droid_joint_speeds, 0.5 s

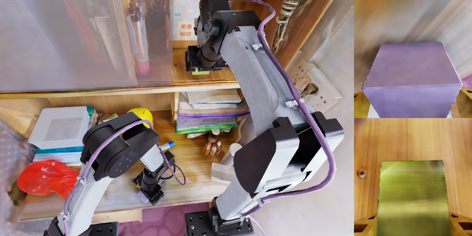R joints 5 95 105 -62 4 3, 420 -180 473, 62 -1 -79, 1 -100 2, 50. L joints -50 131 50 -22 0 0, 153 27 30, -14 17 -98, -77 -64 0, 78. Camera -40 -34 807, 60 -11 -79, -11 -99 6

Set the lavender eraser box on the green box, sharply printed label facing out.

[0.01, -0.04, -0.18, 0.12, 0.02, 0.01, 0.50, 0.00, 0.01, 0.00, 0.00, 0.00, -0.01, 0.23]
